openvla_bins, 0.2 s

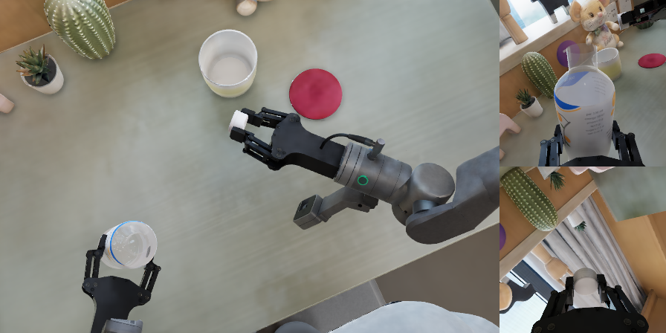R -8 -55 854, -93 -37 7, -32 70 -64, 30. L -169 114 871, 16 -91 38, 93 27 26, 59. Camera 1038, 0 -18 -98

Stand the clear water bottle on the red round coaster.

128 128 128 128 128 128 0 127 108 126 129 102 142 66
